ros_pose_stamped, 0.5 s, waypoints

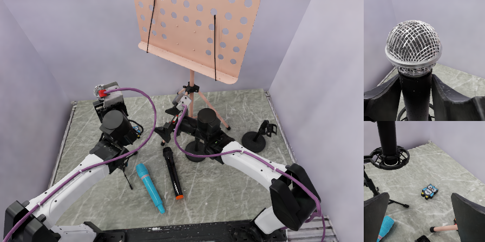R 362 34 298, 51 86 0, 86 -51 0, 87. L 394 221 374, 87 49 6, 50 -86 -9, 38. Camera -84 -25 924, 57 -2 -82, -6 -100 -2
right_pose: {position: {x: 0.3618, y: 0.0344, z: 0.2979}, orientation: {x: -0.616, y: -0.349, z: -0.614, w: 0.349}}
right_gripper: {position: 0.0866}
left_pose: {position: {x: 0.3937, y: 0.2210, z: 0.3740}, orientation: {x: -0.671, y: -0.145, z: -0.694, w: 0.217}}
left_gripper: {position: 0.0385}

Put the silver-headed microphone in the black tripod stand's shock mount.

right_pose: {position: {x: 0.3618, y: 0.0343, z: 0.2979}, orientation: {x: -0.616, y: -0.349, z: -0.614, w: 0.349}}
left_pose: {position: {x: 0.3936, y: 0.2218, z: 0.3151}, orientation: {x: -0.695, y: -0.124, z: -0.668, w: 0.234}}
left_gripper: {position: 0.0000}
